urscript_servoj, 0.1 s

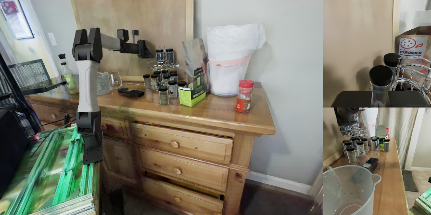R joints 58 115 101 -4 58 17, 398 383 196, 99 -2 -17, -2 -100 -1, 0. Camera 138 -588 360, 25 85 -46, 94 -33 -9
servoj([1.0173, 1.9997, 1.7549, -0.0765, 1.0139, 0.2899])
rq_move(255)

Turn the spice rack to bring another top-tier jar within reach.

servoj([1.0166, 2.0062, 1.6751, -0.0360, 1.0290, 0.3029])
